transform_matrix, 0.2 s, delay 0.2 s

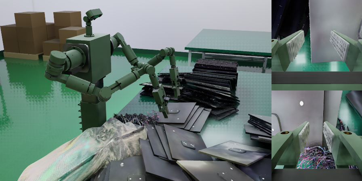R 567 -49 100, 25 29 -93, -1 -95 -30, 28. L 561 313 102, 21 -12 -97, -8 -99 10, 53. Camera 944 -1676 871, -32 88 -34, 94 34 0
right matrix: 0.969 -0.009 0.248 0.567 -0.082 -0.954 0.287 -0.049 0.234 -0.299 -0.925 0.100; gripper: 0.028
left matrix: 0.974 -0.079 0.211 0.561 -0.055 -0.992 -0.117 0.313 0.218 0.102 -0.971 0.102; gripper: 0.053

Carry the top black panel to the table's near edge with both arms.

right matrix: 0.969 -0.008 0.249 0.567 -0.079 -0.958 0.277 -0.048 0.236 -0.288 -0.928 0.097
left matrix: 0.974 -0.084 0.209 0.561 -0.059 -0.991 -0.123 0.308 0.217 0.108 -0.970 0.093; gripper: 0.052
